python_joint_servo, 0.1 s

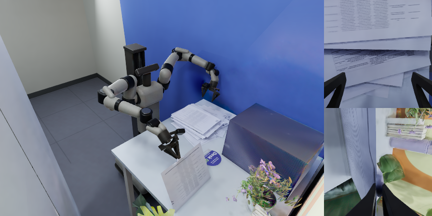R joints -91 63 -73 -95 8 19 -33, 632 -264 205, 80 5 -60, 60 4 80, 8. L joints -72 118 -62 -118 35 -11 -85, 301 353 126, 2 -42 -90, -100 -4 -1, 86. Torso joints 360. Base. Camera 1098 -742 933, -64 52 -56, 64 77 0
right.servo_j([-1.592, 1.091, -1.267, -1.650, 0.147, 0.332, -0.571])
right.gripper.move(0.008)
left.servo_j([-1.262, 2.064, -1.084, -2.066, 0.606, -0.188, -1.476])
left.gripper.move(0.086)
torso.move(0.360)
base.move(0.000, 0.000, 0.000)

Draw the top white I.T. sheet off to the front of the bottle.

right.servo_j([-1.608, 1.137, -1.300, -1.710, 0.167, 0.350, -0.560])
right.gripper.move(0.000)
left.servo_j([-1.252, 2.067, -1.080, -2.066, 0.606, -0.190, -1.473])
left.gripper.move(0.090)
base.move(0.000, 0.000, 0.001)
